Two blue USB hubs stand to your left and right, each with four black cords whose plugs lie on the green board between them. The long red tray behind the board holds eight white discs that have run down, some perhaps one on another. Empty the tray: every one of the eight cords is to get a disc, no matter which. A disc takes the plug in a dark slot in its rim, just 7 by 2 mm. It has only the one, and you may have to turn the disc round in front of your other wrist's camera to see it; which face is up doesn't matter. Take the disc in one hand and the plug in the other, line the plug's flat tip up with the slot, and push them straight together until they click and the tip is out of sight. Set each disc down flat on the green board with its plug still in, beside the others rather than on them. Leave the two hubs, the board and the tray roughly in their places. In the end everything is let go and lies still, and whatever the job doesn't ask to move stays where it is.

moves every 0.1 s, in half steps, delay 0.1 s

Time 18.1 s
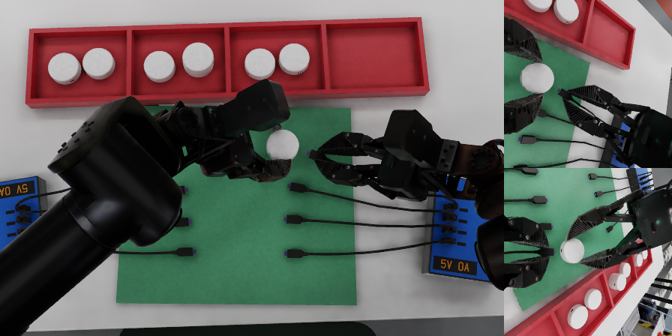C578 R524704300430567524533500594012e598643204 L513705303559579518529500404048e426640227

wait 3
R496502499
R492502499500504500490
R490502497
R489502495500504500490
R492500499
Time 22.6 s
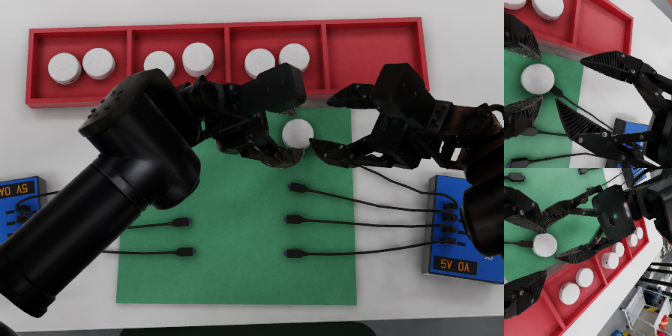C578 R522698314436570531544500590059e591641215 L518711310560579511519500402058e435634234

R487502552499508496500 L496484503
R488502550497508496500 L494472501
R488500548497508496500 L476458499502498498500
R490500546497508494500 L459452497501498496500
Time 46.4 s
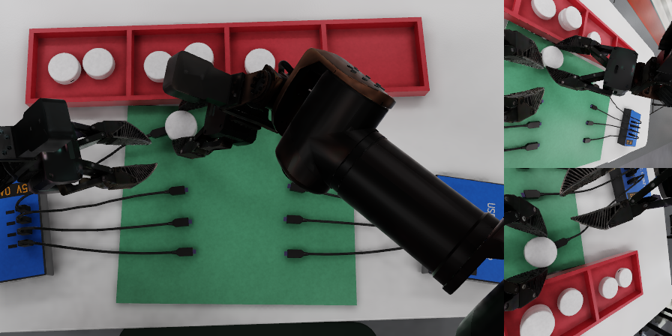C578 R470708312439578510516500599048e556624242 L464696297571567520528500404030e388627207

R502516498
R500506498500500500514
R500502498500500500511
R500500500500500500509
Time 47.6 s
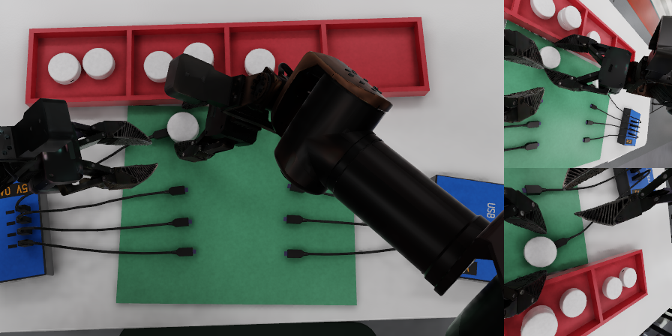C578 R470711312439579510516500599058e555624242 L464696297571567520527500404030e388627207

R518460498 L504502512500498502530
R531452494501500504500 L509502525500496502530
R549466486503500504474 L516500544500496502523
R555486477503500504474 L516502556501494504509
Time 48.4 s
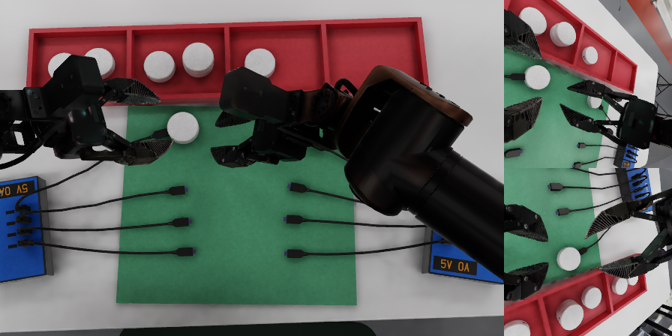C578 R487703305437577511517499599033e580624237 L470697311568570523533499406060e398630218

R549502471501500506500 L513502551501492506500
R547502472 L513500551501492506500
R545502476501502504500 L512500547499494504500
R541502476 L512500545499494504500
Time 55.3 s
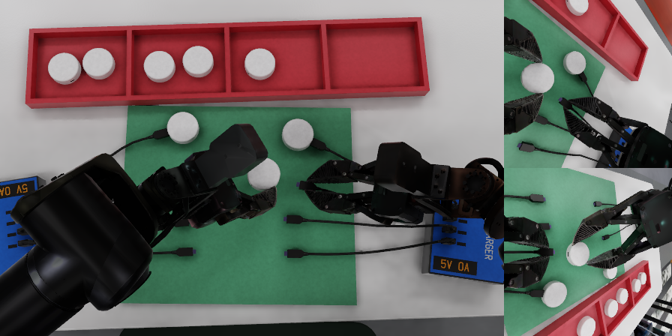C578 R521704288427567515520500598012e611622214 L506704292553579531551500414049e417645216

L515502494
L512502496
L510504497
L506502497
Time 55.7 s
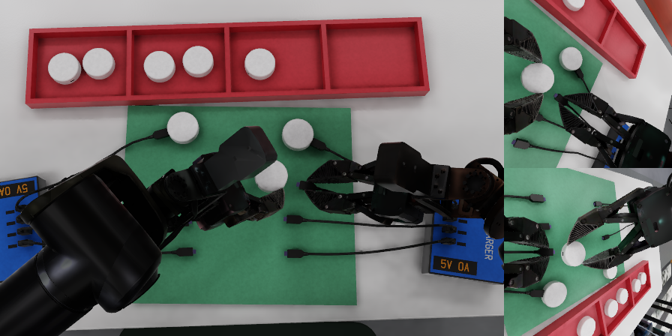C578 R521704288427567515520500598012e611622214 L508704292553579531551500414049e419646216

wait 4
R496500503
R495500505
R493498505
R493500505
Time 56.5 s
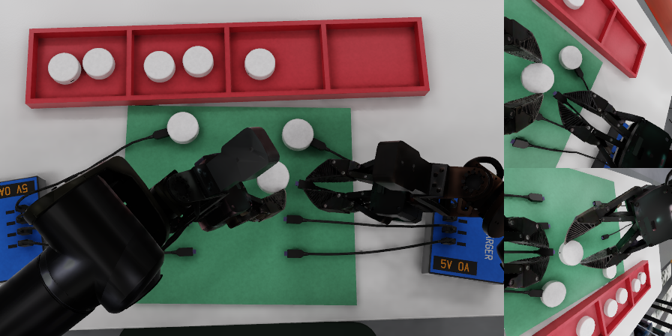C578 R520704288427567515520500598012e611622214 L509704291553579531551500414049e419646216

R491500505
R490500503
R492500503
R494500503
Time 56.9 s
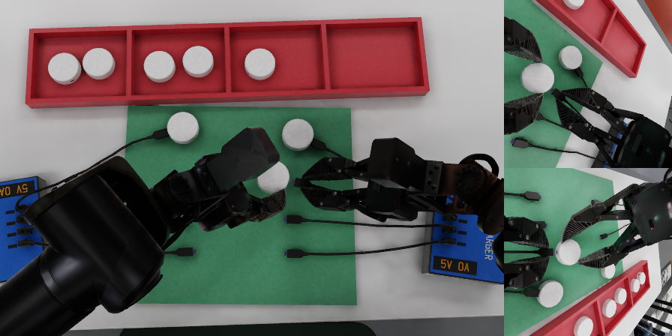C578 R519703289427567515520500598012e610622215 L509704291553579531551500414049e419646216

R494500503
R494502503
R488502504
R484500504
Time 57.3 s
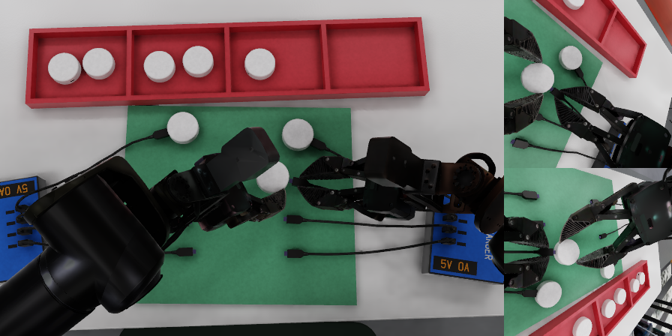C578 R518704289427567515521500598012e610623215 L508704291553579531551500414049e419646216

R486498502
R484498502
R480498503
R476496503 L504498499
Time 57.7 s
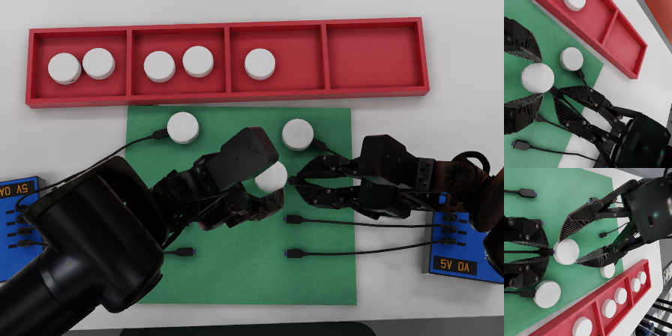C578 R516704290428567515521500598012e609623216 L508704292553579531551500414049e419646216

R484498502
R488496500 L506498499
R488494500 L506496497
R488494500 L506496497
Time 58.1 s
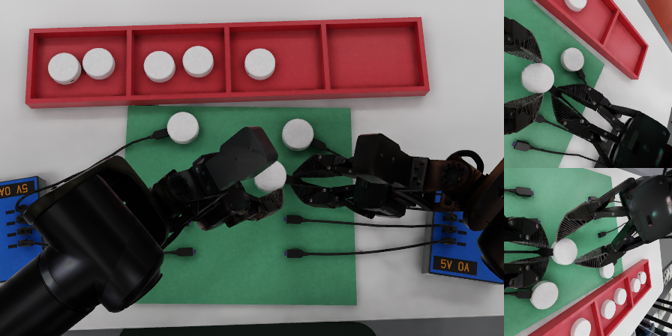C578 R515704290428568515521500598012e608624217 L507705292552579531551500414049e419646216

R490494499 L506496497
R490494499 L506496497
R488494500 L506496497
R488494500 L506496497
R494494499502498502520 L508496497
R498494498502498502520 L508496497
R504496497500498502516 L506496499
R512502496500498500507 L496500503
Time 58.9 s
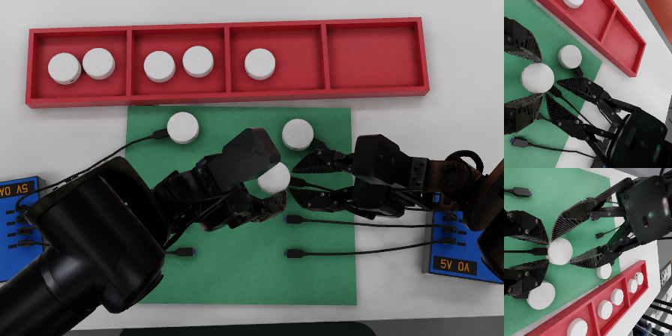C578 R515703290427567515520500598028e609623217 L509704291553579531550499414049e419646216

R512494498 L496500503
R512486496 L496500503
R520474495 L510504503500510502490
R529464494 L523506503500518502490
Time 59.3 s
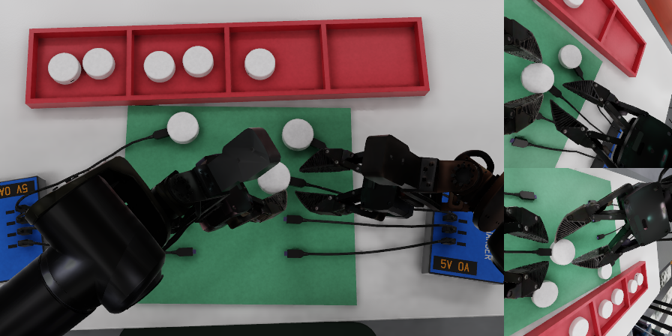C578 R517701289427567514519500598030e610622216 L510704291554579530549499413049e419646217

R530470496 L529512506502528502490
R524480497 L535518505502536500490
R512492496 L519528504500534502490
R504496499 L501534506501530504490
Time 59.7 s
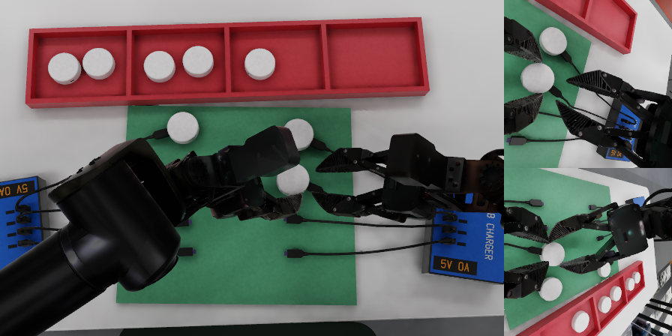C578 R523696288427567515520500598030e614618213 L517707291560578518529499404049e420641223

L497526504501516504490
L495518505500504502490
L500508502500502500514
L498504502500500500511
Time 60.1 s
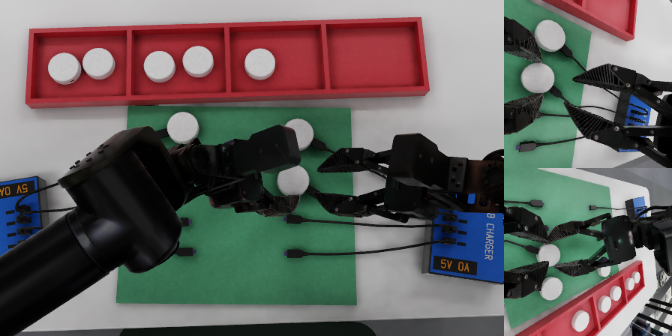C578 R523696288427567515519500598030e614618213 L517711291560579511519500402049e421639226

L498502500500500500509
hold
hold
hold
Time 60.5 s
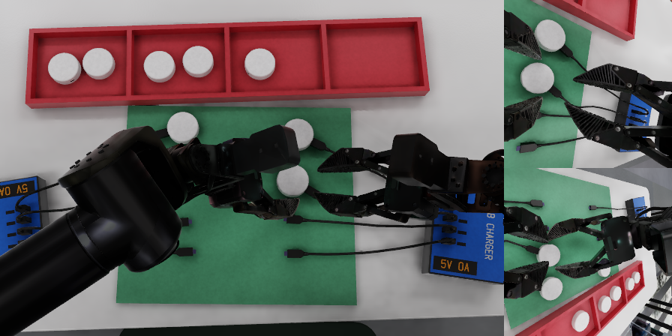C578 R523696288427567515519500598030e614618213 L517711291561579511519500402059e421639226

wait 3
R494502515500504498530 L498488500
R488504530500506498530 L496476501
R478506547500508498523 L482460498
R476510562499512496509 L467450498504502497500
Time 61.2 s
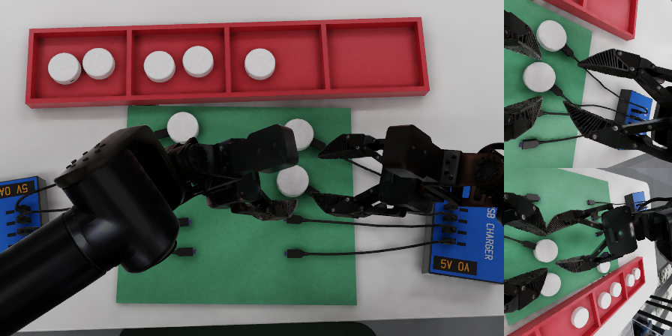C578 R521697293429568517523500597057e611619216 L515708290560579511518499402059e418638226

R472506566499514496500 L452466500503502496474
R472506564499514496500 L445484497501502494474
R474506562497514496500 L439498494501500496480
R474506560497512496500e452522531 L441502494501500496492
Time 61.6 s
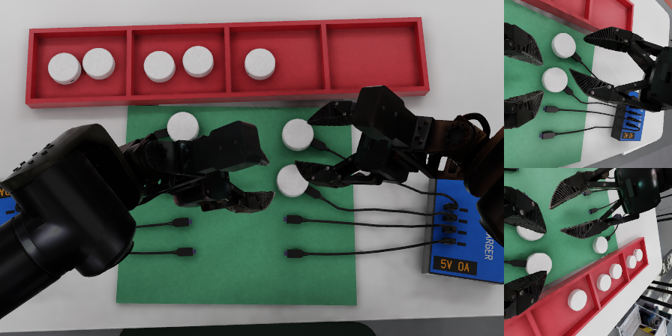C578 R516698305432570523531500595059e604622223 L505704290563577511517500402038e410635223

R477506557499512496500e451520527 L449502493
R475508552498514498500 L447504493499502496500
R480510549497514496500 L453502492501502494500
R481504551499514496500 L449506497
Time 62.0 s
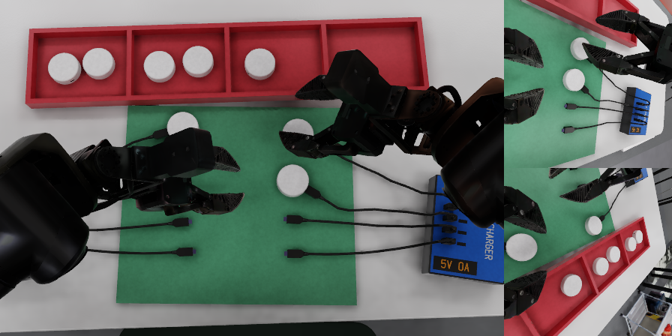C578 R511700316436572528540500592059e594625229 L494704289565575511516500401033e401634218

R482506547499514496500 L453506496499502496500
R481506543498514498500 L455502496
R481506541498514498500 L455504498499500496500
R483506539497514496500 L459504497
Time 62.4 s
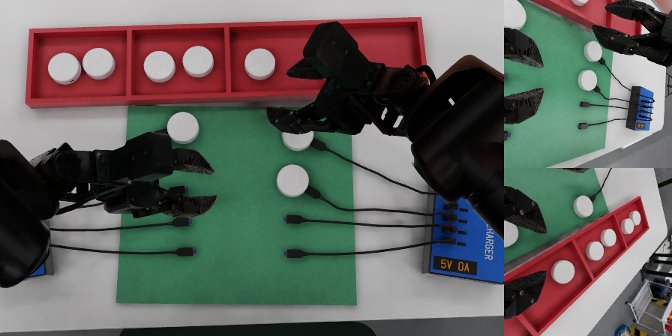C578 R507701326441574534550500587059e584626234 L484705287568573510514500401033e395632213

R484504534497512496500 L461506497499500496500
R486504534497512496500 L466502499501502494500
R488504532497514496500 L467504498
R488504528497512496500 L467504498499500496500
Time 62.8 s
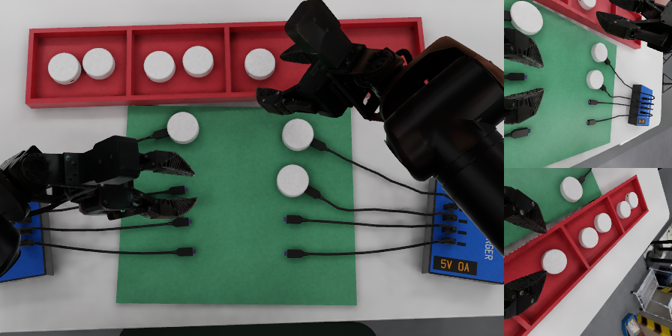C578 R504702333447576538558500581059e576625238 L477706287570571510513500401033e392630210

R492502517498508498500 L482500500
R496502515498508498500 L482502502
R496504515498510498500 L486500500502500498500
R492502513498508498500 L484502500
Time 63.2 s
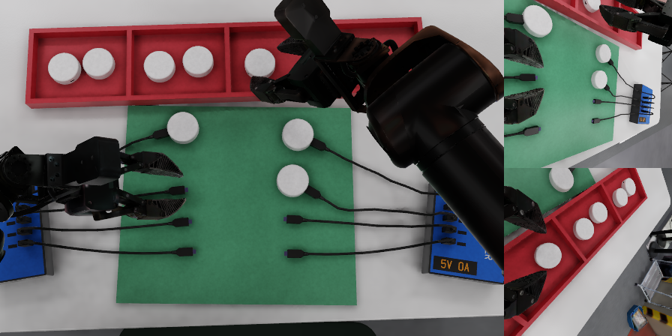C578 R503702336450577540562500578059e571624240 L474706287571570509513500401033e391630209

R493502511498508498500 L486502498499500496500
R496502513497510496500 L488500500
R493502511498508498500 L484502500500500498500
R493500509500506498500 L490500501
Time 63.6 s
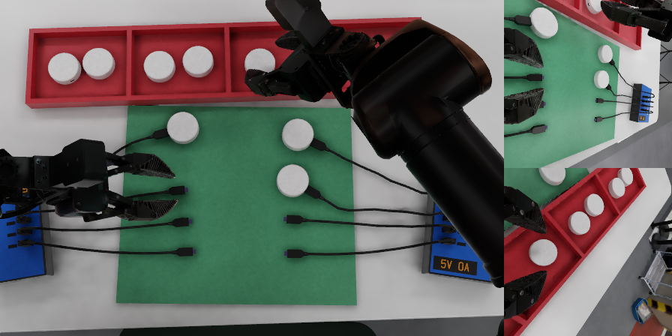C578 R502702339454578542567500574059e566623241 L471706286573568509512500401033e390630207

R497502508500506498500 L490500501500500498500
R496502503 L494500501
hold
hold
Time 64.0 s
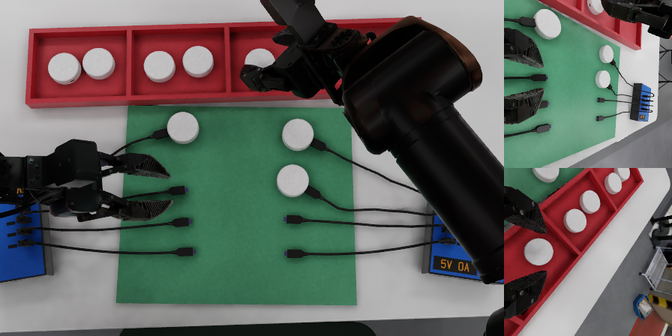C578 R501703340455578543569500572059e564623242 L470706286573567509512500401033e390629207

hold
R500512500 L504504501
R500520498 L506512501
R497530496 L510522501
R499536494 L510530501500498500500
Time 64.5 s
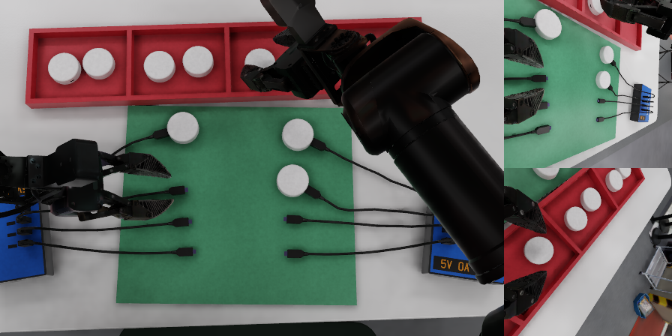C578 R502705341456578544570499572059e563623242 L470707287573567509512500401033e390630207

R499534494 L506526497
R499526496 L503520496
R498514498498500500474 L502510500500500500472
R500506498498500500474 L504504499500500500472
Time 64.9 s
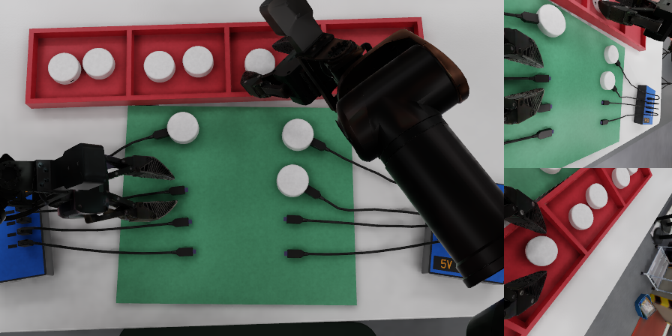C578 R502710340456578543570500572057e560625241 L471711287573567510513500401029e392632208

R500502498500500500480 L502502500500500500481
R498500500500500500488 L502502500500500500494
R498500498500500500488 L504502497500500500494
R500500498500500500488 L504502497500500500494
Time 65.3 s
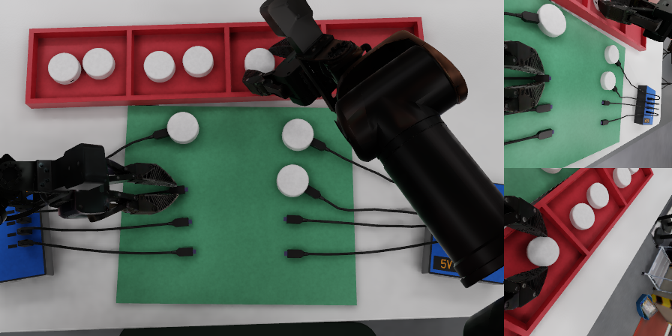C578 R502710340456579543570500572047e560624241 L471712287573567510513500401012e392632208

R498486500 L502494498
R502476500 L502488498
R497458492 L496478501
R496446484 L490470501
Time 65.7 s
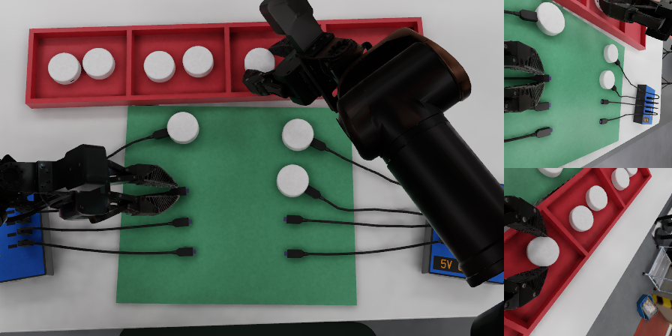C578 R502707339456579543570500571047e562625241 L471711286573567509513499401012e391632207

R491464461 L486466504502502500490
R488486441 L486468504
R486502427e551524473 L489476506
R487502431e543522472 L491480505
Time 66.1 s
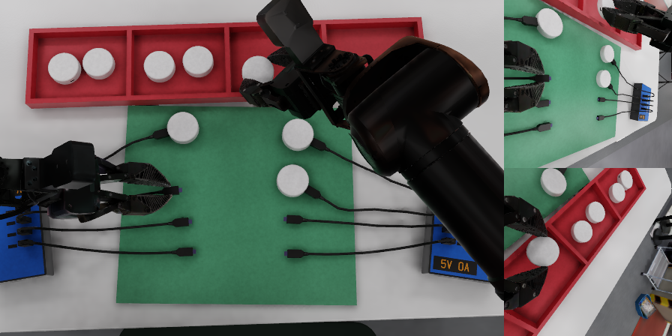C578 R500702329456579543570501571047e573628237 L468706286573567509512500401012e389629207

R491502435 L494488503
R487504433 L497492504
R488502439 L499494504
R490502439 L499494504
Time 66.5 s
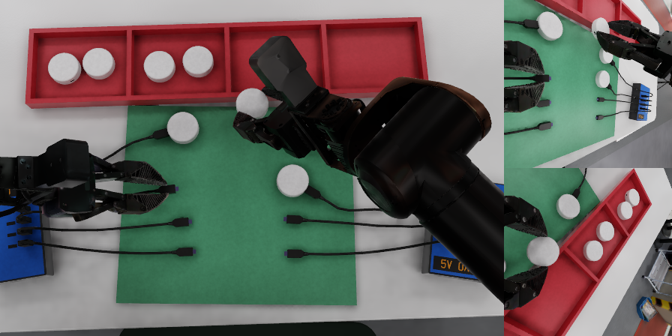C578 R499702318456579543570500571047e579632232 L468705286573567509512500401012e388628206

R490502443 L499494504
R491502447 L499494504
R491502449 L500496502
R493502450
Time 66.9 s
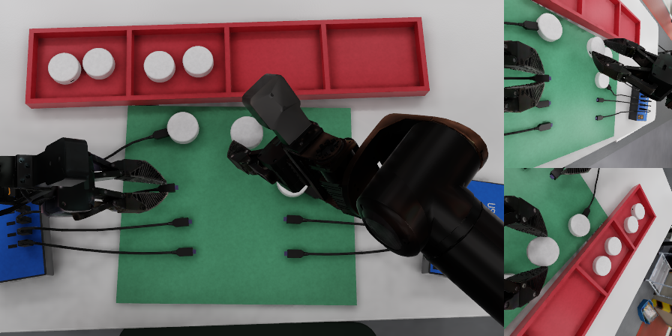C578 R497702306456579543570500571047e583636226 L468704286573567509512500401012e388628206

R492502455
R494500456
R494500458
R495502462
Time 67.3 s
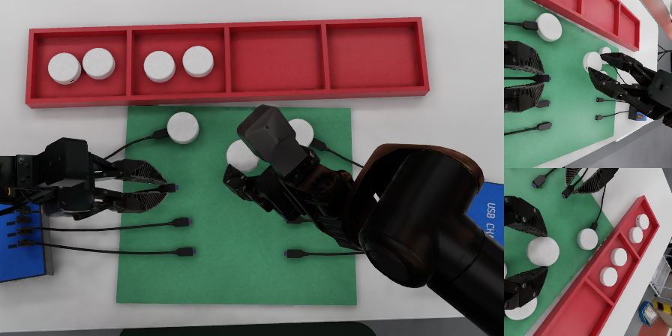C578 R496703299456579543570500572047e585639222 L468704286574567509512500401012e388628206

R494504469
R496504472e497516480
R498502482e496514486
R497508490
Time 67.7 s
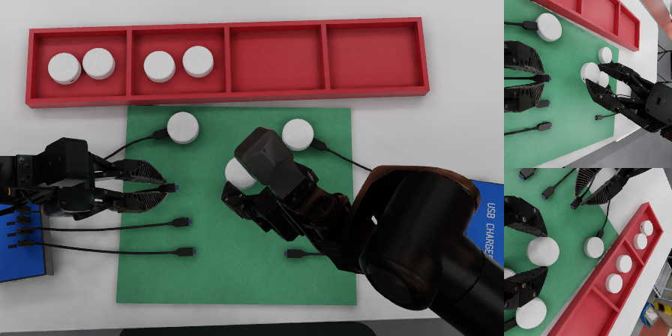C578 R495704293456579543570500572047e586642218 L468704286574567509512500401012e388628206

R497514496
R499514494
R499514494
R500514498
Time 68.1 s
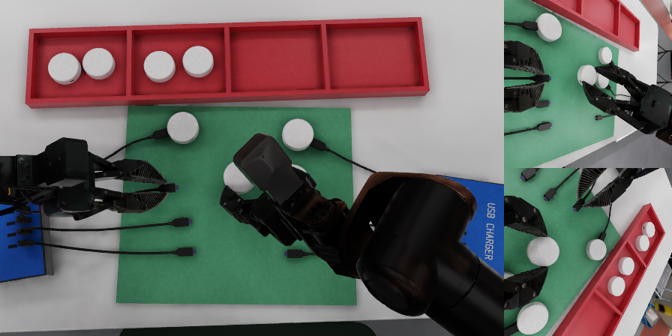C578 R495705292456578543570500572047e586643217 L468704286574567509512500401012e388628206

R500516498
R500512498
R500510498
R500506498
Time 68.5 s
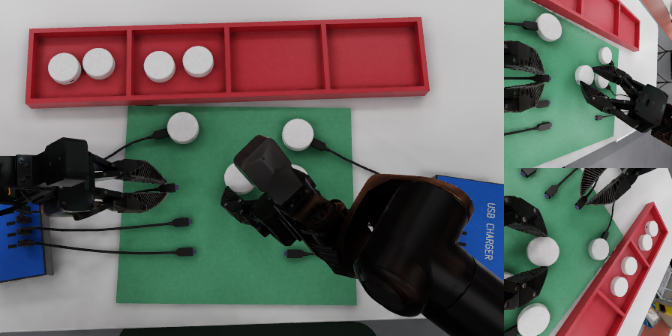C578 R495708292456579543570500572047e586643217 L468704286574567509512500401012e388628206

R499504496
hold
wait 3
R500506500
R502510500
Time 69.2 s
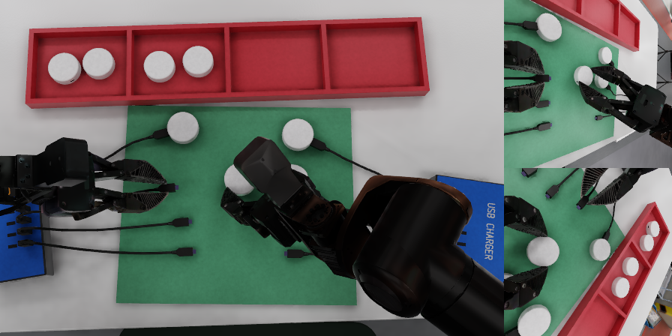C578 R495708292456578543570500572047e586643216 L468704286574567509512500401012e388628206

R504514497
R504514497
R502510500500500498518
R502504500500500498518
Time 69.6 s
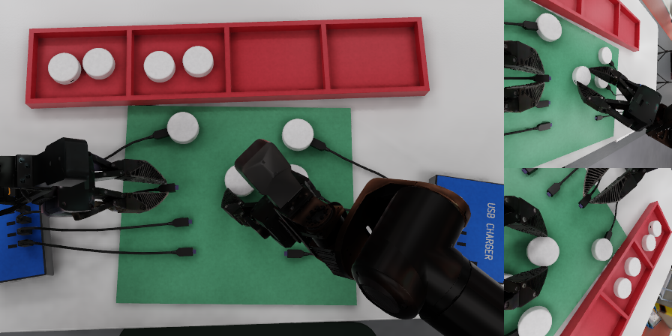C578 R495711292456579543570500572047e586643216 L468704286574567509512500401012e388628206

R500500500500500500515
R500500500500500500507
hold
hold
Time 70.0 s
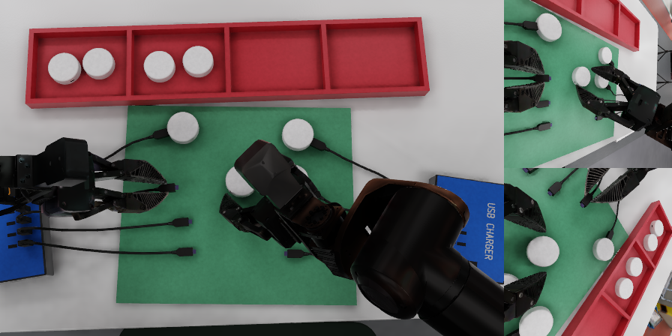C578 R495711292456579543570500572063e586643216 L468704286574567509512500401012e388628206

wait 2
R500500500500492500500
R500500500500482500500
R503500504502472500500
R503500504502464500500
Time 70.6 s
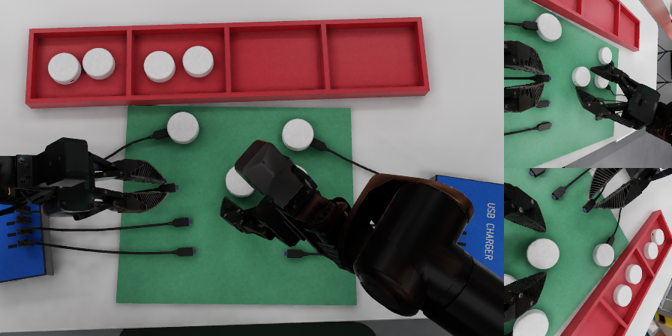C578 R494711291450578537560501580063e588640219 L468704286574567509512500401012e388628206

R504500503500462498500
R504500503502462498500
R503500504502462498500
R506504501500462498500
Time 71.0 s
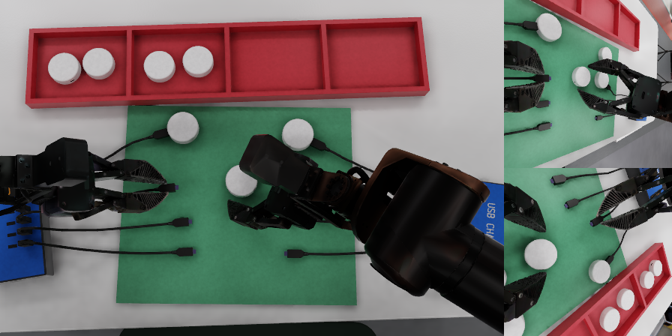C578 R494711291442578523538500593063e590633225 L468704286574567509512500401012e388628206

R505500505502462498500
R507502505502462498500
R502502502500462500500
R502502502500464500500
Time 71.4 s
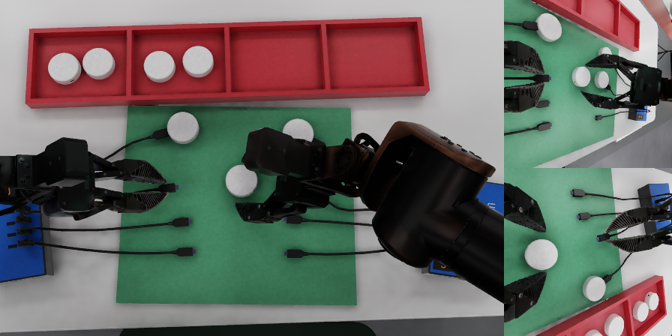C578 R494711290438578504506500600063e589628231 L468704286574567509512500401012e388628206

R503502504502472498500
R501502506502478498500
R500500502500488500470
R503502504500498500470
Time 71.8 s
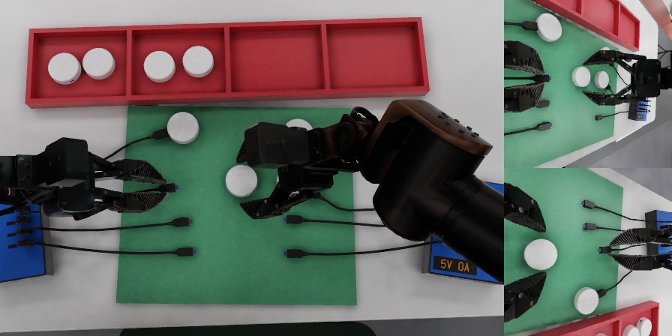C578 R494711290439579494490500600060e586626234 L468704286574567509512500401012e388628206

R500502500500500500477
R500500500500500500486
R500500500500500500486
R500502500500500500486
R500490500
R500478500500504500490
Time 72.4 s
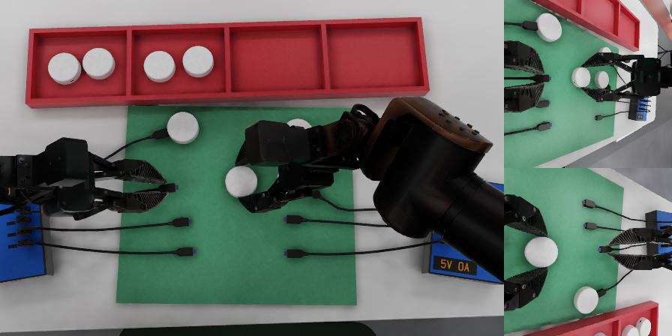C578 R494711290439579494490500600048e586625234 L468704286574567509512500401012e388628206

R490468501500512500490
R480462505502516500490
R468470502502518502490e499512492
R464480503500520502490e491520491
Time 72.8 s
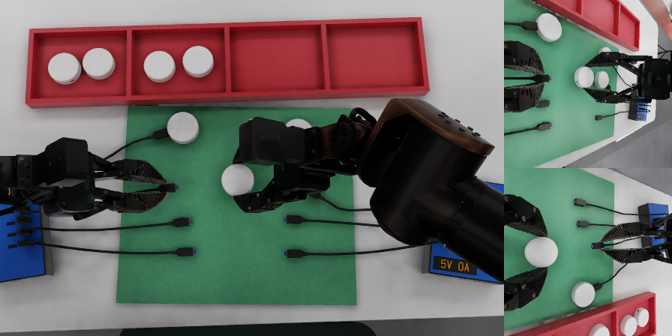C578 R492706291439579500500500600048e587625234 L468704286574567509512500401012e388628206

R459488497498520502490
R462488499500520502490
R476490499500512502490
R481496494500510502490 L500500500500494500490
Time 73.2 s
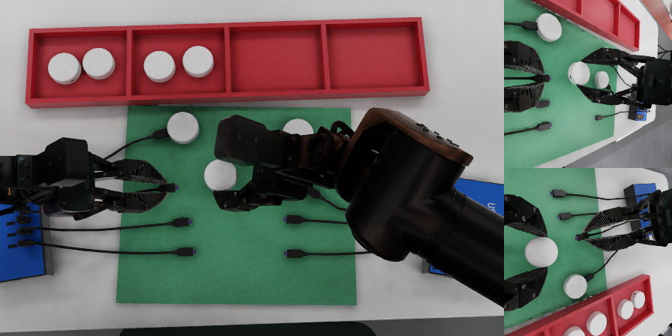C578 R486704291440579509514500599048e585628232 L468704286574567509512500401012e388628206

R482498498500514500490 L500500500500490500490
R479498493500512502490 L499502494500490500490
R481496494500512502490 L501502492500490498490
R485500494500514500490 L501502492498490498490
